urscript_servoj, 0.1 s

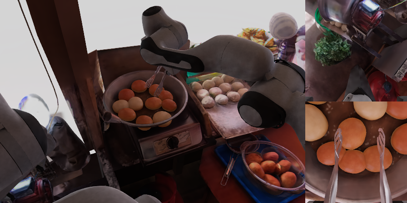R joints 39 43 -14 -59 -5 101 -38, 667 47 323, 12 -21 -97, 92 40 3, 57. L joints 32 -59 15 -153 13 95 35, 154 512 408, 0 -1 -100, 75 -66 0, 78. Camera -242 279 983, 72 -15 -67, -20 -98 0
servoj([0.6878, 0.7471, -0.2403, -1.0266, -0.0791, 1.7609, -0.6664]) # right
rq_move(68) # right
servoj([0.5563, -1.0315, 0.2633, -2.6758, 0.2236, 1.6532, 0.6050]) # left
rq_move(0) # left

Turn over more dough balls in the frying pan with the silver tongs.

servoj([0.6398, 0.6522, -0.1943, -1.1688, 0.0919, 1.7976, -0.5637]) # right
rq_move(70) # right
